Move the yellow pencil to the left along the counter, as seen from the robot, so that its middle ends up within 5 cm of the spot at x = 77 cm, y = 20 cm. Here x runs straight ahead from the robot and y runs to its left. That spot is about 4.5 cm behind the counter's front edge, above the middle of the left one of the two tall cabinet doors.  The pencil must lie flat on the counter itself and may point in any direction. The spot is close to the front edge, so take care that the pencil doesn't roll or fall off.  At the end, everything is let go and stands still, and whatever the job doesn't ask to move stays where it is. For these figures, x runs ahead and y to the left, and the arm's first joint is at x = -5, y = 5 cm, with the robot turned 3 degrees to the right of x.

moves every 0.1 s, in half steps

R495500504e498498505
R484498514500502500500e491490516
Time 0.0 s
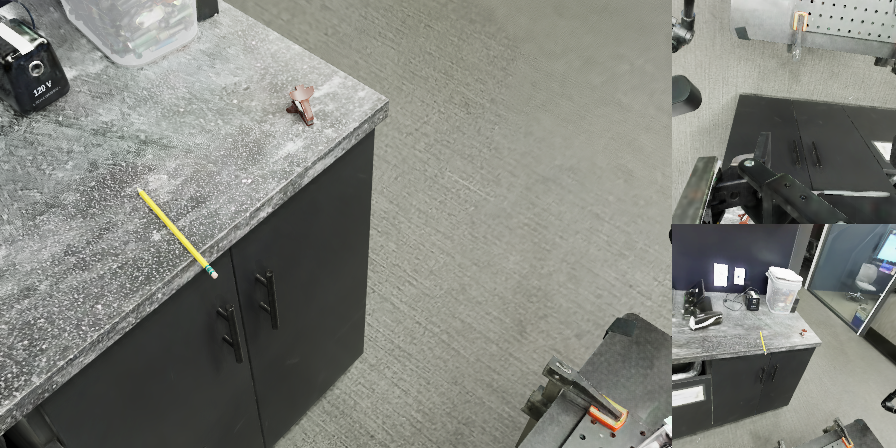C551 R579617367484599500445491417085e644551260

R465498532499504503500e479480535
R438496554499508504500e464468560
R411496578499512504500e444456586
R386500598498516505500e422448610
R364508614497518503500e398446630
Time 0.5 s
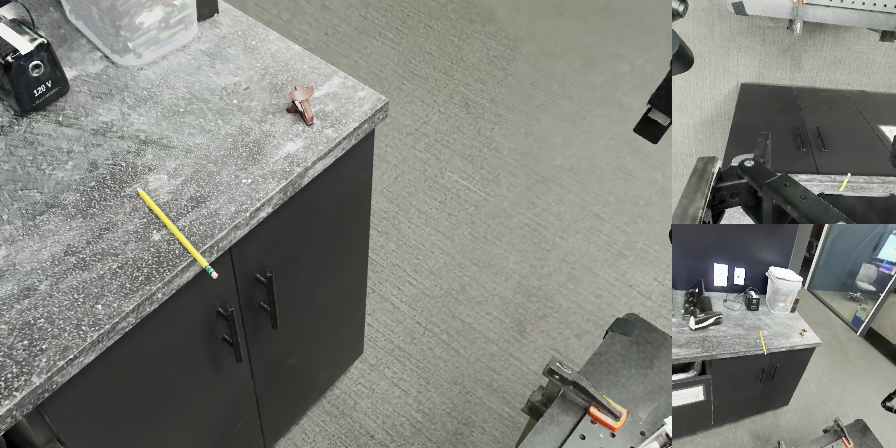C551 R567617376481598502441490420085e637547269

R344520628499520503500e374452642
R323534635501522502500e352462650
R305550637503522501500e329478652
R289566635504522499500e311496648
R278584628506522498500e297518638
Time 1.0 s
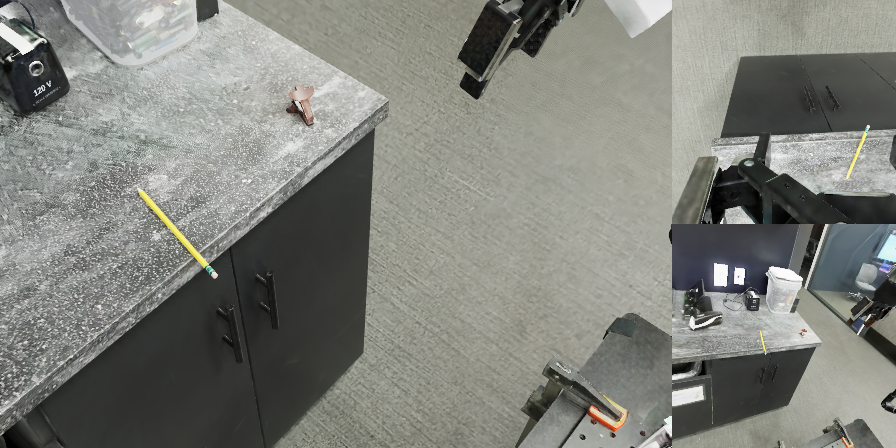C551 R534625396479598506432490427085e614542292

R268600617508522499500e287542624
R328576584506516500500e343540590
R329586574508514499500e340556576
R319592564511514500500e337572560
R296608553516514503500e325590552
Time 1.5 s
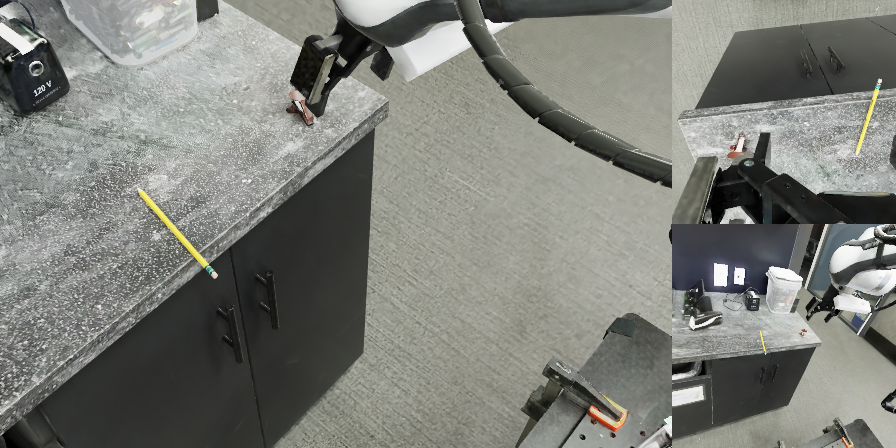C551 R500644407480597512426493433085e584549307

R284630538518512502500e319610541
R290642524518510502500e323624529
R307642513518508502500e338630517
R330632505517508505500e360628507
R354614501517506505500e385618498
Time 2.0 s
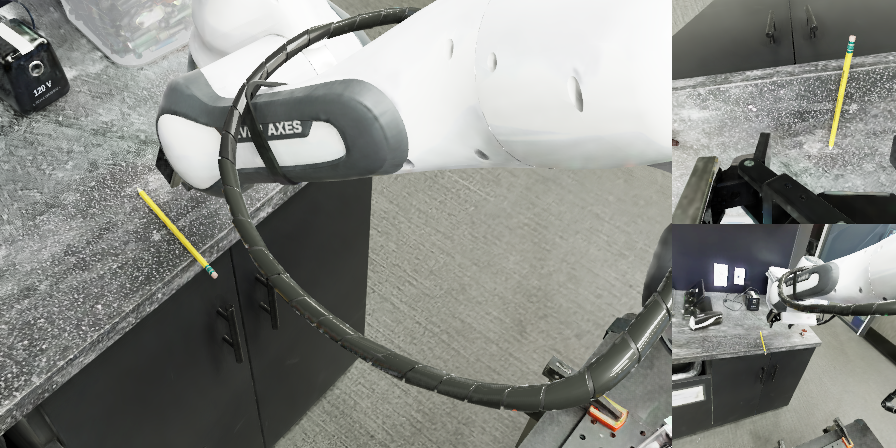C551 R467668405479596521423498436085e558566311

R379592499515504505500e409604494
R406568499512504504500e432584494
R434540504508502506500e454560495
R460514512506502504500e474538499
R476498517
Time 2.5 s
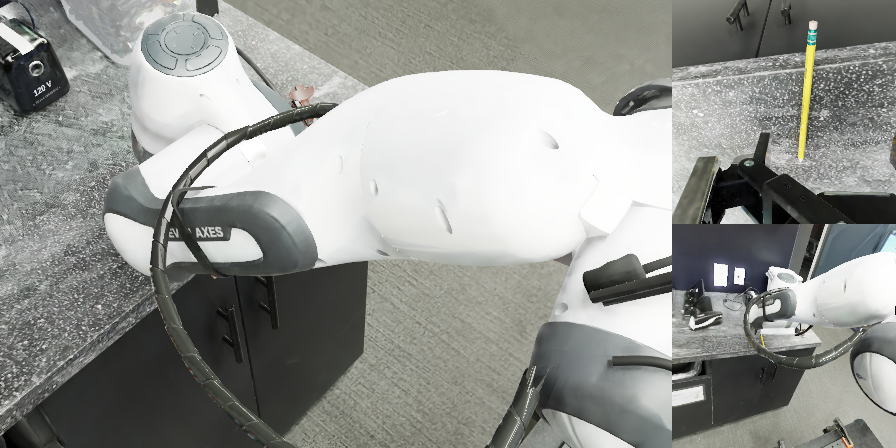C551 R452684402478594526423500436085e546580310

R486490515
R489490512
R490494508
R491496505
R493498505
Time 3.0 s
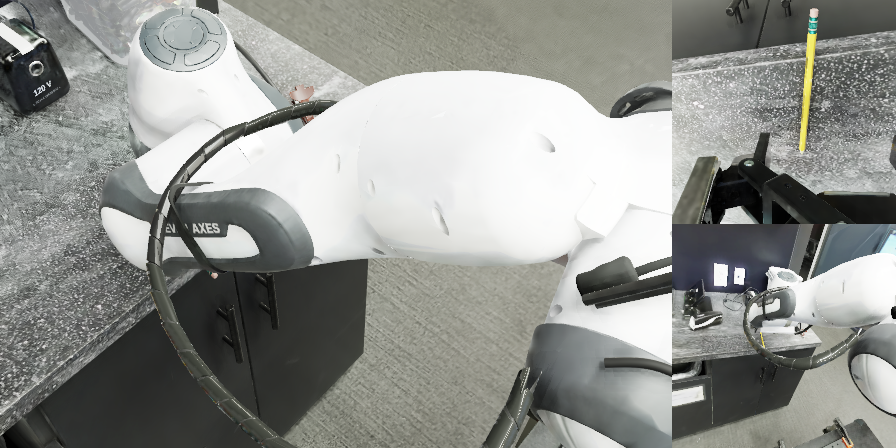C551 R451682404477594527423500437085e546581310

R495500504
hold
hold
hold
hold
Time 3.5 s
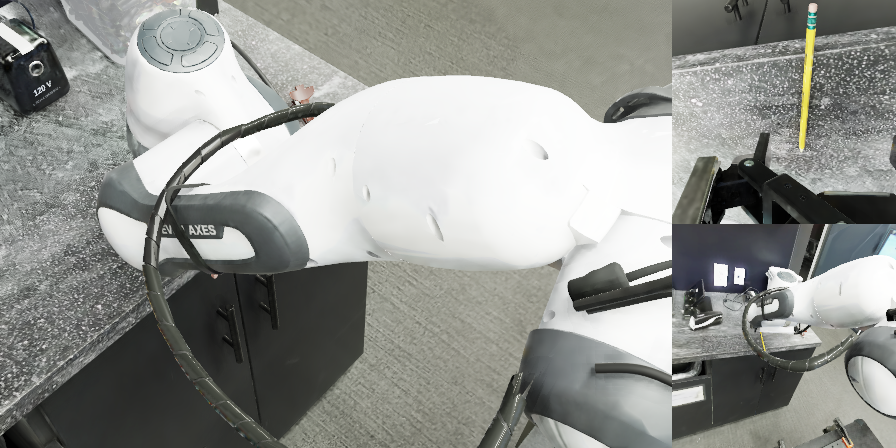C551 R450682404477593528423500437085e545582310

hold
hold
R496520512500500500472
R490540527500500500472
R489560536500500500460
R488570538500498500460
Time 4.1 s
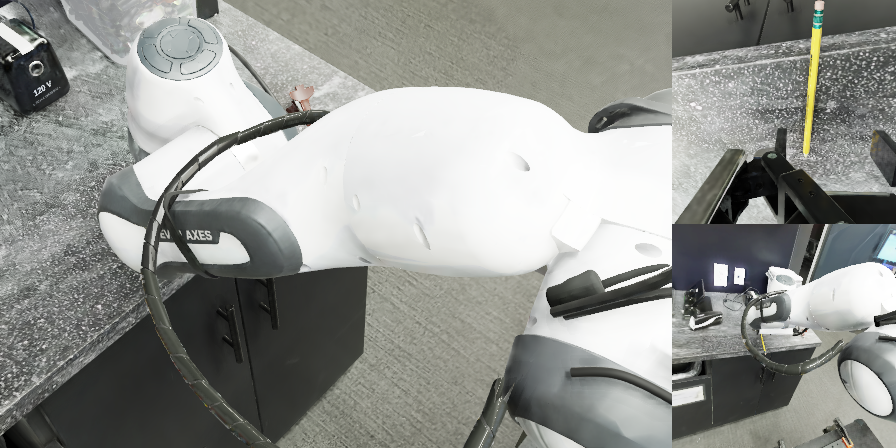C551 R450687407478593528422501437057e544585311

R487568534498498501467
R484556527499496503477
R482542521499496504487
R485532516499496504500
R485524512499496504500
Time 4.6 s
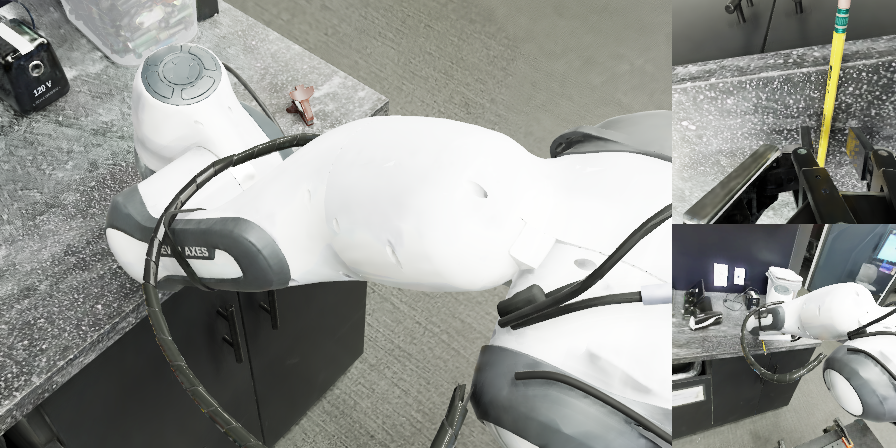C551 R449697410480594528422502438029e541593315

R486520509499496504500
R488520508499496504500
R489520506499496504500
R492516507499496504500
R491514505499496504500
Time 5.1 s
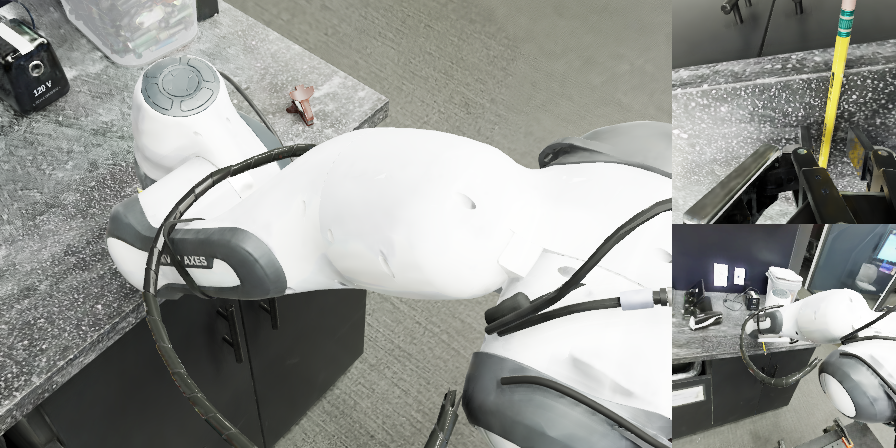C551 R449701411480594528422502438029e540596316

R493512505498496505500
R493508505498496505500
R493504505499496504500
R494502506499496504500
R493502505499496504500
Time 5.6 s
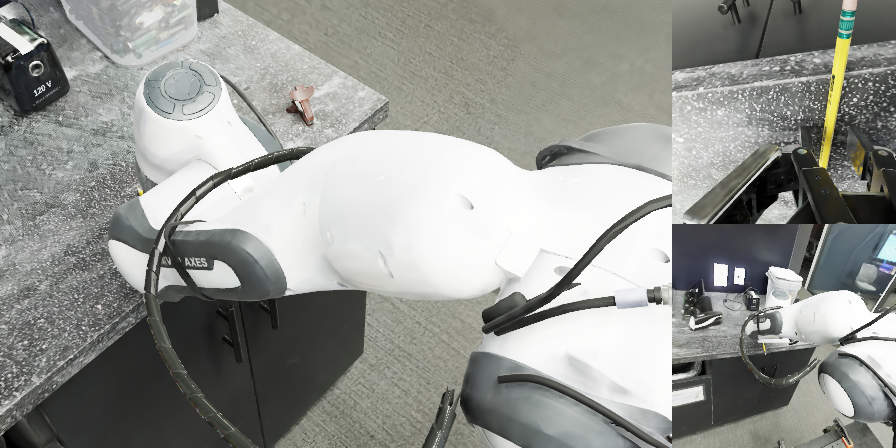C551 R448702411479594528422501438029e540597316

R495502504
R497500503
hold
hold
hold
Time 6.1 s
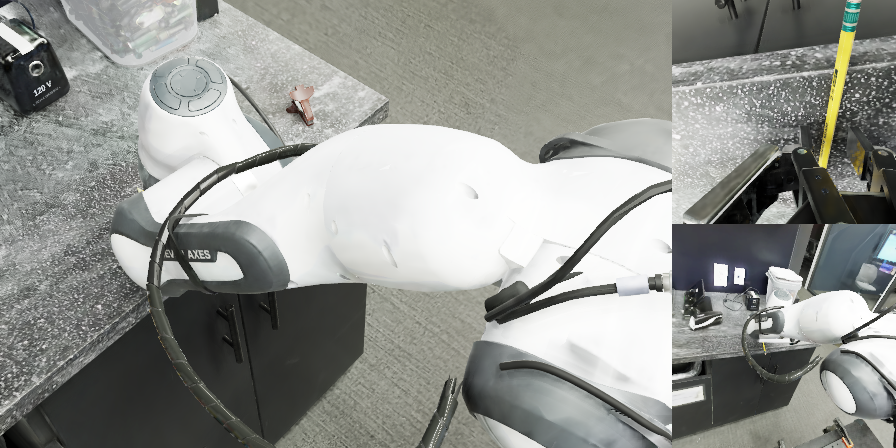C551 R448702412477593527423500436029e541597318

hold
hold
hold
R502500499500500500470
R502500499500500500470
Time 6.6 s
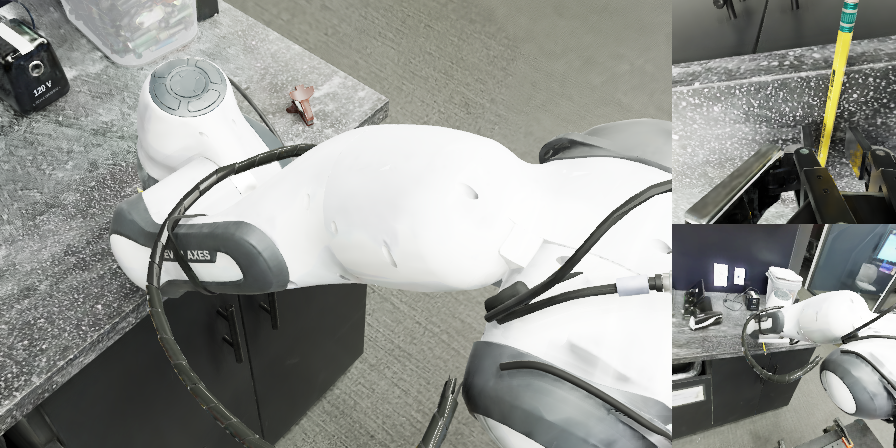C551 R447702411477593527423500436022e541597318

R502500499500500500473
R502500499500500500483
R502500499500500500493
R502500499500500500493
R502500499500500500493
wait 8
R501488497499516503493
R499474496498534505493
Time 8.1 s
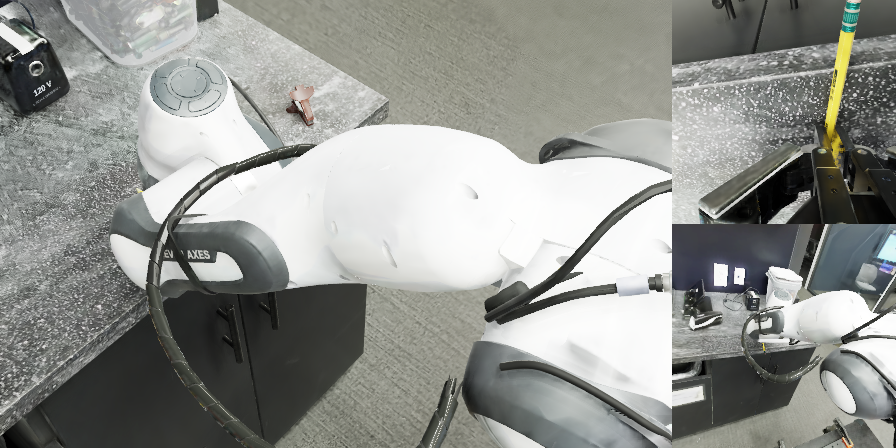C551 R447701412477593528421499438006e541597317

R488456483498548505493
R474442469498556505493
R457448445497554503493
R442456433497552503493
R445468441497546503493
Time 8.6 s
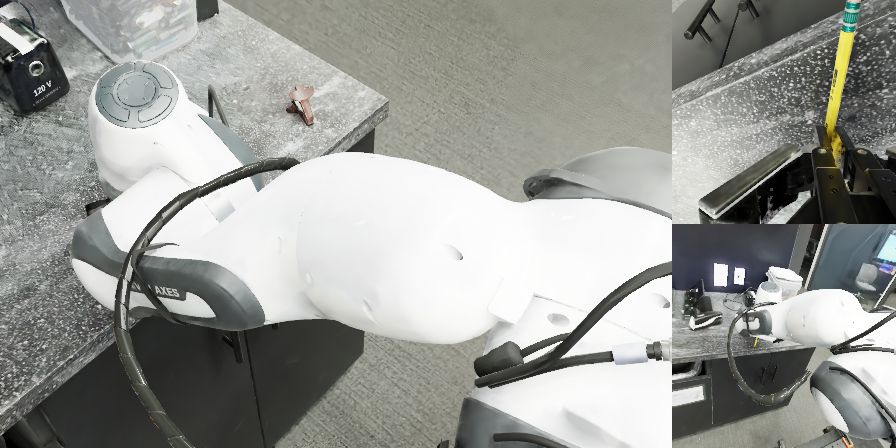C551 R441694404481593532407493464006e538597309

R448490450499544503493
R453508464500540500493
R458520470502538499493
R463520479504532499493
R469522485504534499493
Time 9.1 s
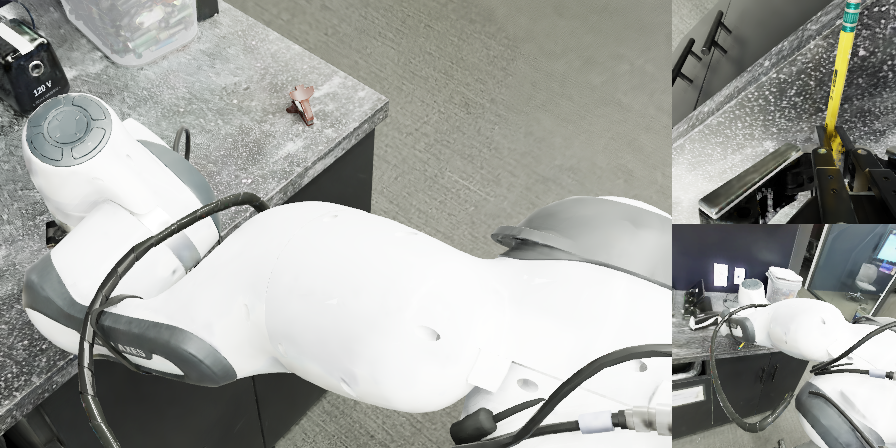C551 R433695395485593533402490485006e535602305

R476520492502534499493
R479518495502534499493
R482516496502530499493
R484514497503530501493
R487516498503532501493
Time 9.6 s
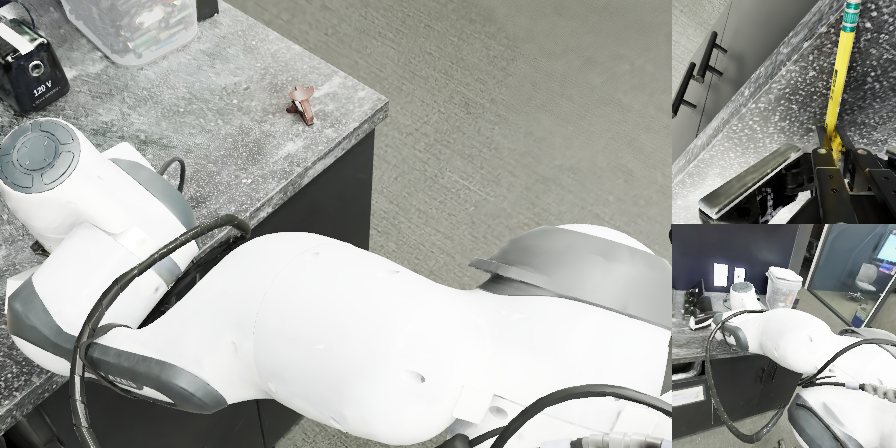C551 R431699394489593535401488502006e533609305

R491512499502530499493
R491510499502522499493
R491508499502514499493
R494506500502508499493
R496502501501506497493
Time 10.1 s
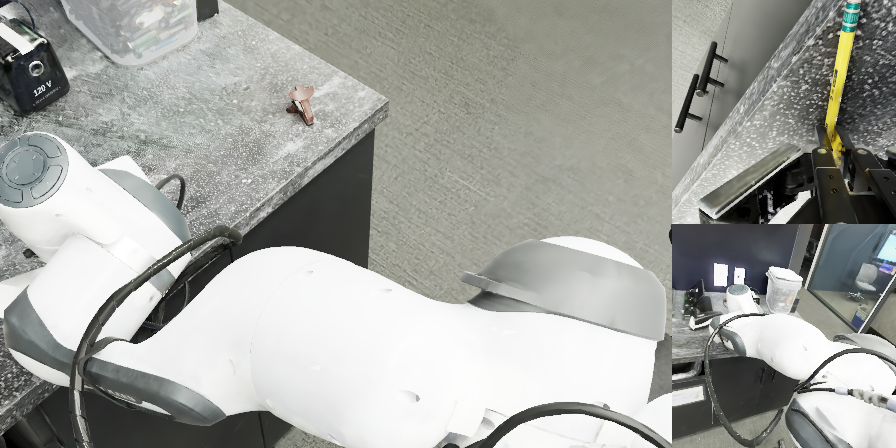C551 R431701394491593536401487510006e533612305

R494498502501506497493
R494496500501506497493
R496496499501506497493
R496498499501506497493
R496498499
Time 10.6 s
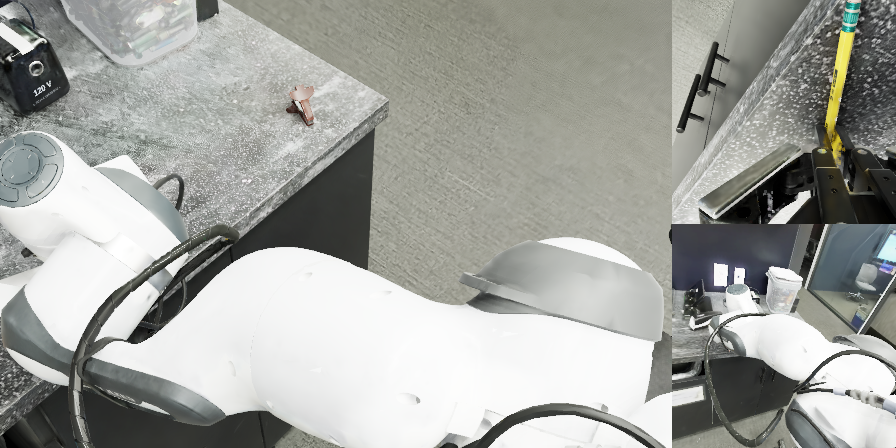C551 R430701394492593536401488511006e533613306

R496498499
R496498501
hold
hold
hold
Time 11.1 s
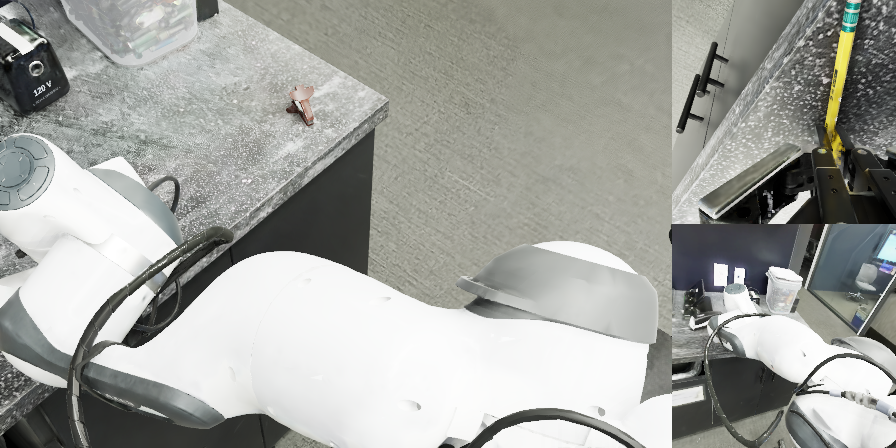C551 R430701394493593537402488512006e533615306

hold
hold
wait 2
R501498497500500500518
R501498497500500500518
R501498497500500500521
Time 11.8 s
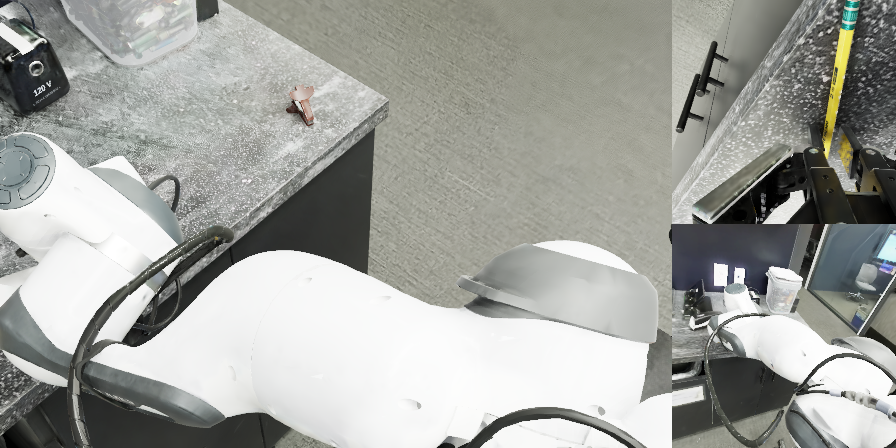C551 R430701394493593537402488512020e533615307

R501498497500500500511
R501486497500500500513
R501476497500500500511
R501450491500500500530
R500428483500500500521
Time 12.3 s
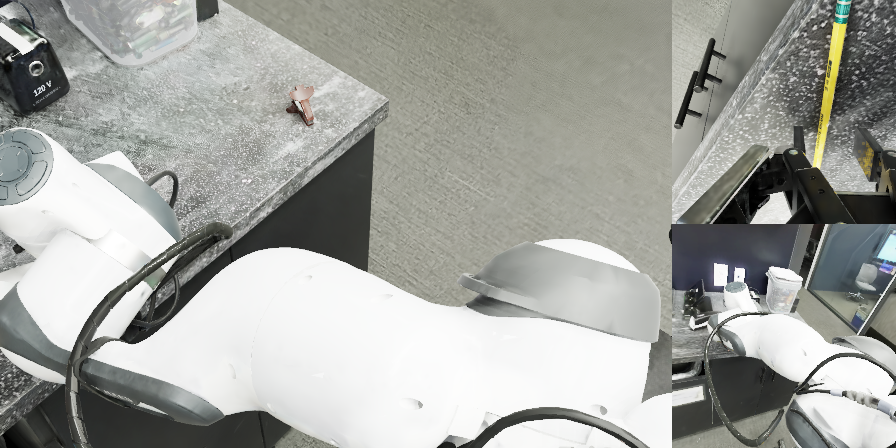C551 R429698394492592537402487512044e533614306

R502410465499500498525
R506402451499500496516
R510414445497500497507
R517430445
R523460462
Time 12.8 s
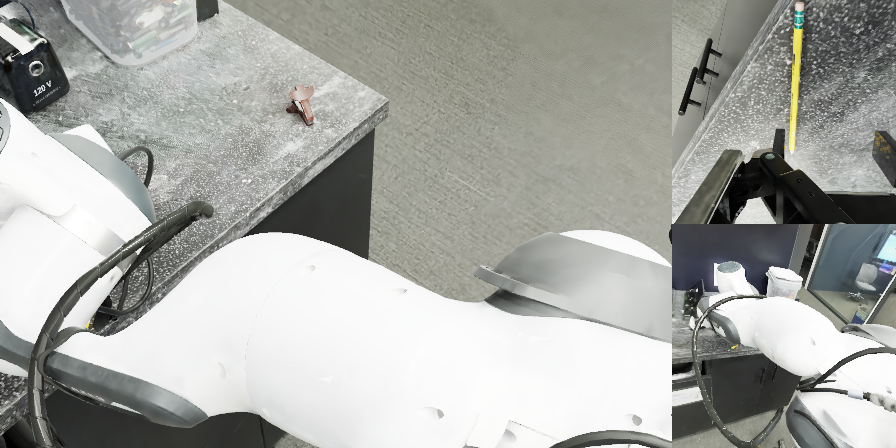C551 R426682387491592537402485511065e533605301

R526482478498502494500
R526498491500502494500
R524502496
R520500497
R516498497
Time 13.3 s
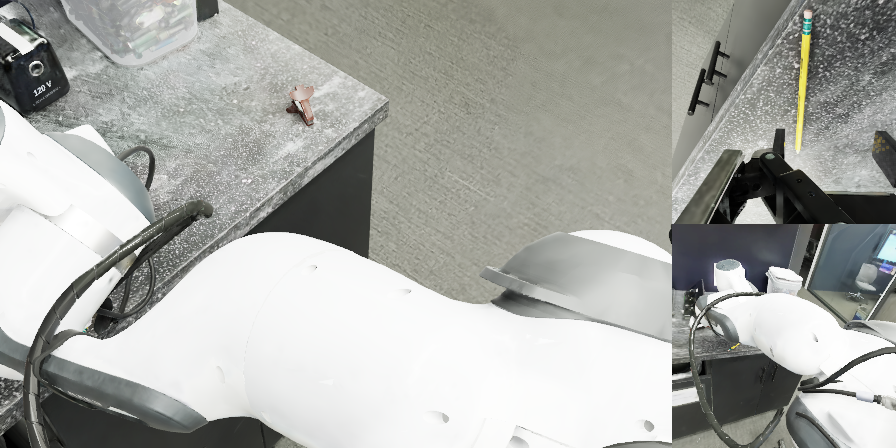C551 R427682386493593537402487512065e533602299

R513496495
R509494495
R505494496
hold
hold
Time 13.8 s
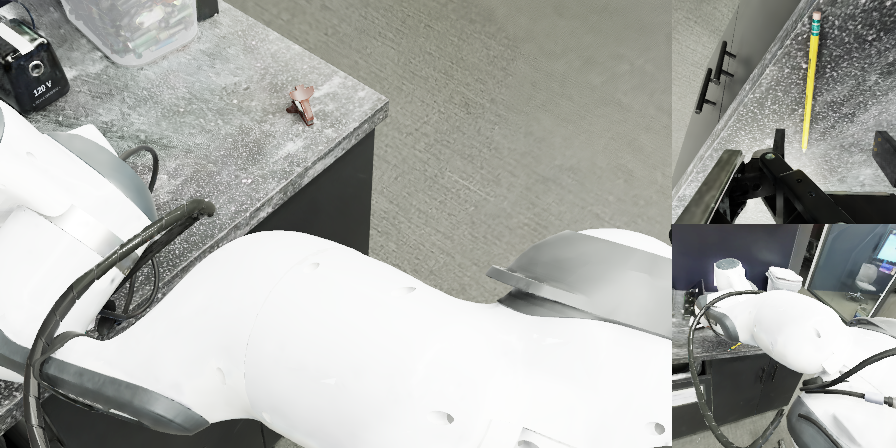C551 R429681385494593537401488512065e534600298

hold
R497504503
R496502501
R494502502
R494502502
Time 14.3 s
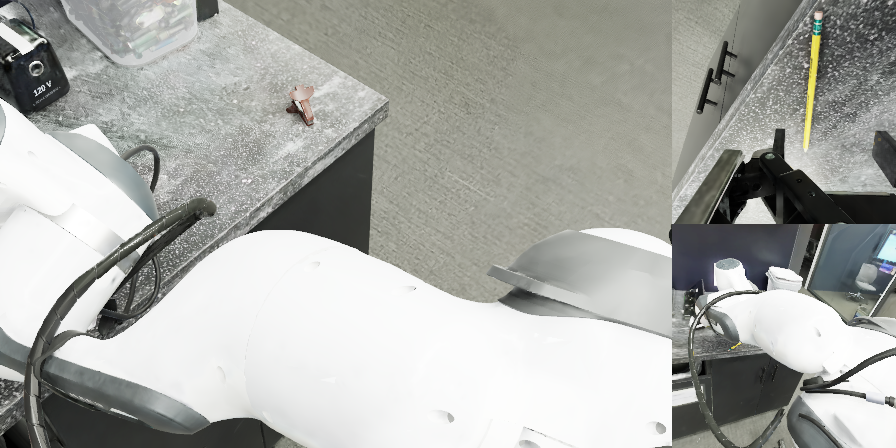C551 R429681385494593537401489513065e534600298

R494502502
R494502502
R494502502
R494502502
R494502502
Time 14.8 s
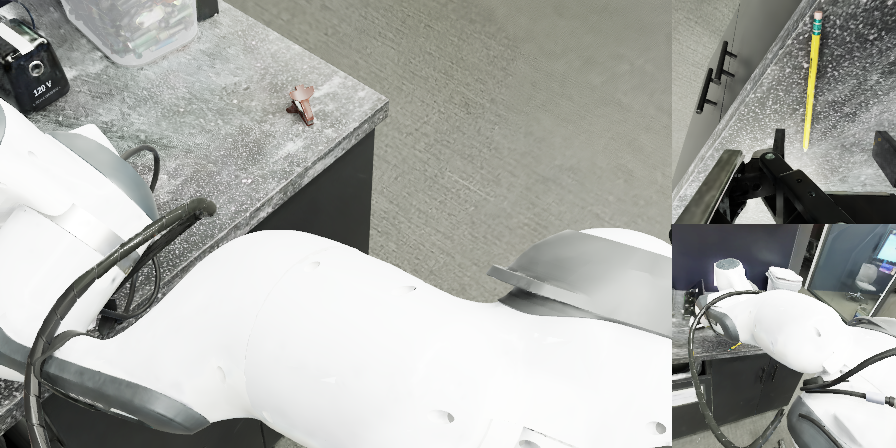C551 R429681385494593537401488512065e534600298

R494502502
R496502501
R496502501
R496502501
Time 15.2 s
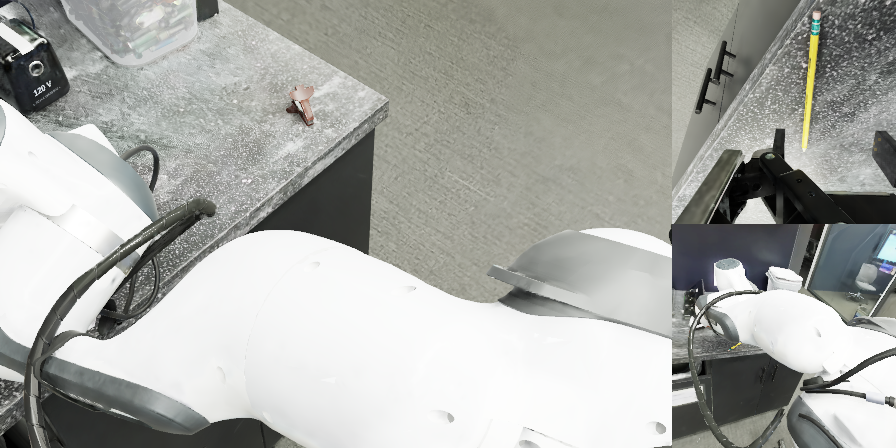C551 R429681385494593537401488512065e534600298

R496502501
R497502503
R497502503
done
